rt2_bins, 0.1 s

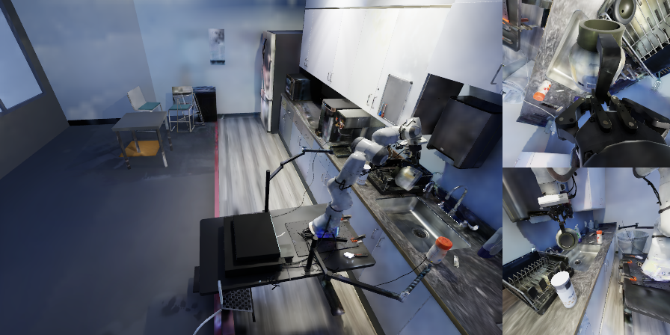R 637 92 365, 19 -37 -91, 85 53 -4, 26. Camera -796 -1037 1280, 16 81 -56, 98 -19 0

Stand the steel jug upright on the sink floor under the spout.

0 129 119 120 128 128 118 254
